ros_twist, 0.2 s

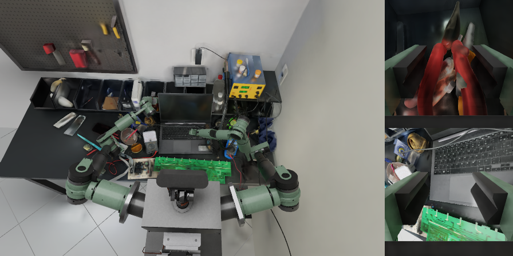R 396 -44 213, 40 56 -73, 11 -82 -56, 44. L 770 247 42, 65 -6 -76, -10 -100 0, 45. Camera -185 -22 1294, 50 0 -87, 3 -100 2

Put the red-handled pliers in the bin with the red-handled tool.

right_twist: {linear: {x: 0.000, y: 0.000, z: 0.000}, angular: {x: 0.00, y: 0.00, z: 0.00}}
right_gripper: {position: 0.044}
left_twist: {linear: {x: 0.000, y: 0.000, z: 0.000}, angular: {x: 0.00, y: 0.00, z: 0.00}}
left_gripper: {position: 0.060}
